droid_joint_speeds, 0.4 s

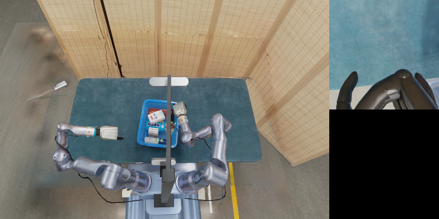R joints 76 -84 16 -109 -6 80 -74, 471 -104 152, 12 16 -98, 90 40 17, 87, tips -40 76 127, -49 148 129, -45 78 79, -57 79 65, -69 78 49. L joints -18 -67 -56 -54 17 -92 149, 289 318 158, 1 0 -100, -11 -99 0, 89, tips 20 75 134, 32 151 136, 36 77 86, 48 79 70, 62 79 57. Camera -173 14 1372, 48 -1 -88, 1 -100 2

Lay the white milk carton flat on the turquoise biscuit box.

[-0.56, 0.40, -0.27, -0.34, -0.59, 0.00, 0.32, 0.08, 0.000, 0.000, 0.000, 0.000, 0.000, 0.000, 0.000, 0.000, 0.000, 0.000, 0.000, 0.000, 0.000, 0.000, 0.000, 0.00, 0.00, 0.00, 0.00, 0.00, 0.00, 0.00, 0.06, 0.000, 0.000, 0.000, 0.000, 0.000, 0.000, 0.000, 0.000, 0.000, 0.000, 0.000, 0.000, 0.000, 0.000, 0.000]
